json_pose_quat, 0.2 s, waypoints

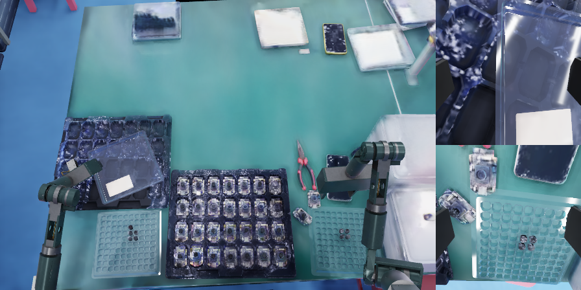R 426 -414 131, -1 1 -100, 3 -100 -1, 80. L 563 379 91, 57 -7 -82, 35 -88 32, 80. Camera 31 -48 1245, 46 -1 -89, -5 -100 -2
{"right": {"position": [0.426, -0.414, 0.131], "rotation": [0.003, -1.000, -0.013, 0.006], "gripper": 0.080}, "left": {"position": [0.563, 0.379, 0.091], "rotation": [0.103, 0.928, 0.218, 0.284], "gripper": 0.080}}

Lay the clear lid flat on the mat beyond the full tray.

{"right": {"position": [0.427, -0.414, 0.131]}, "left": {"position": [0.564, 0.379, 0.088], "rotation": [0.103, 0.927, 0.219, 0.286], "gripper": 0.040}}
